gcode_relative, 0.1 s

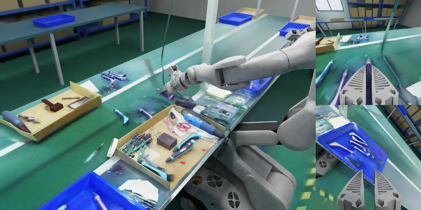R 286 -522 195, 56 -14 -82, 49 -74 46, 41. L 719 168 96, 75 -25 -62, -31 -95 0, 18. Camera -33 1182 792, 52 -67 -53, -79 -61 0

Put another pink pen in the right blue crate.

T1 G91 G1 X0.0 Y0.0 Z0.0 A0.0 B0.0 C0.0 S41.5
T2 G91 G1 X-12.2 Y-11.0 Z0.9 A0.0 B0.1 C-1.8 S0.0
